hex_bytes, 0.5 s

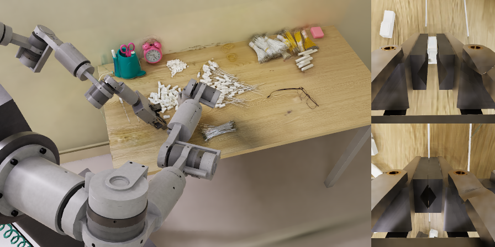R -2 1168 884, -5 93 36, 34 35 -87, 0. L -87 1168 852, 43 89 16, 35 0 -94, 7. Camera 1188, 0 81 59, 100 0 0

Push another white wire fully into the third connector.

8007FA7E97F97FF80AFFF7BA7BF7B67E192D81DFFF
